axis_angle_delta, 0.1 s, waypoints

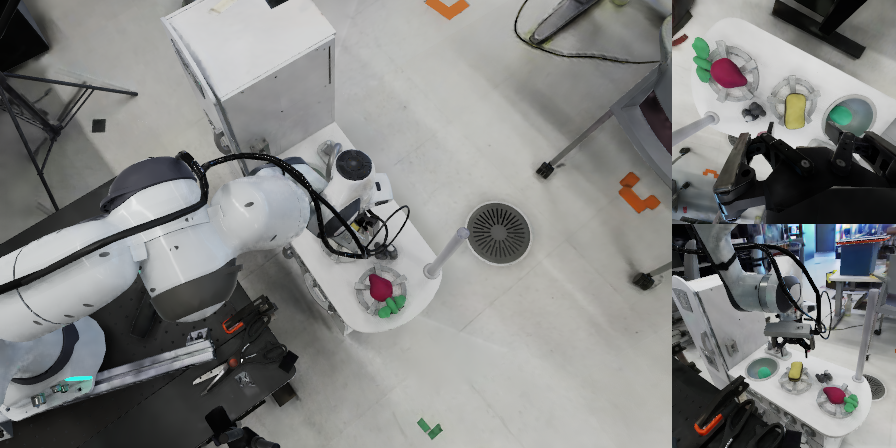R 639 -23 121, -1 0 -100, -42 91 0, 87. Camera 386 -348 1366, 17 26 -95, 84 -55 0

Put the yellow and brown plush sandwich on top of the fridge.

position: 0.7 0.1 -6.0; rotation: 0.06 -0.47 -0.88 0.5; gripper: 7.8
